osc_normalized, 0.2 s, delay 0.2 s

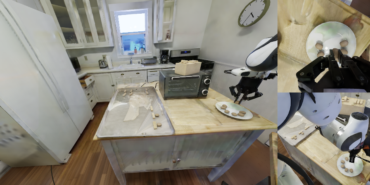R 268 -275 82, 1 1 -100, -98 18 -1, 15. Camera 298 483 428, 71 -53 -47, -63 -78 -7

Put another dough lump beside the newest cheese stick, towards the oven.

[0.097, 0.159, 0.002, -0.005, 0.000, -0.046, 1.00]
